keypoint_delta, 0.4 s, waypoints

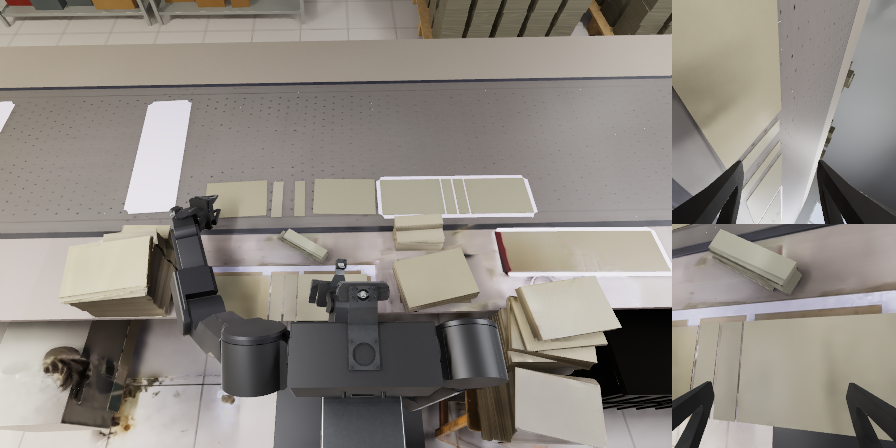R -26 1109 433, -23 76 61, 96 27 2, 90. L -415 1133 743, 31 51 80, -1 -84 54, 49. Camera 1249, -1 86 50, 100 1 0

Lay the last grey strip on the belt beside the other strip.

R500501498494498501502503499 L498500496497497504498504499
